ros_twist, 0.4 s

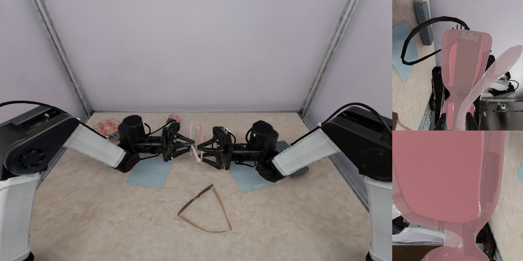R 312 -12 153, 1 100 -1, 5 -1 -100, 43. L 345 22 153, 0 -100 -1, 1 -1 100, 16. Camera -87 3 579, 76 0 -64, 0 -100 0

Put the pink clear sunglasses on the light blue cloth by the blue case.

right_twist: {linear: {x: -0.002, y: 0.001, z: 0.001}, angular: {x: 0.01, y: -0.01, z: 0.00}}
right_gripper: {position: 0.038}
left_twist: {linear: {x: 0.000, y: 0.000, z: -0.002}, angular: {x: 0.02, y: 0.02, z: 0.02}}
left_gripper: {position: 0.034}
